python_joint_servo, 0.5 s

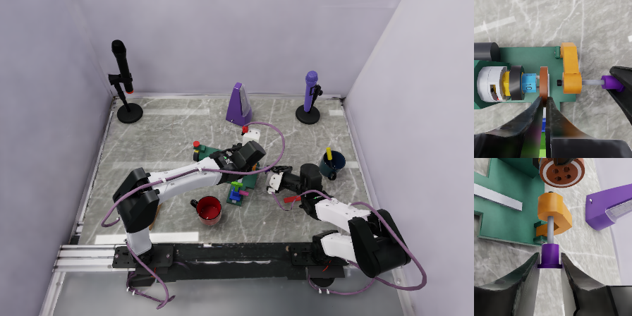R joints 18 71 15 33 -37 -61, 287 -137 114, 53 79 -30, 68 -19 71, 26. L joints -58 104 81 -29 -30 -30, 299 -41 157, 71 -20 -67, -28 -96 -1, 8. Camera -165 17 978, 51 -4 -86, -2 -100 3
right.servo_j([0.308, 1.236, 0.264, 0.574, -0.637, -1.058])
right.gripper.move(0.026)
left.servo_j([-1.020, 1.818, 1.420, -0.510, -0.517, -0.531])
left.gripper.move(0.008)

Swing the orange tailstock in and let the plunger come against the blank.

right.servo_j([0.304, 1.253, 0.242, 0.599, -0.604, -1.060])
right.gripper.move(0.000)
left.servo_j([-1.024, 1.837, 1.363, -0.420, -0.535, -0.546])
left.gripper.move(0.000)
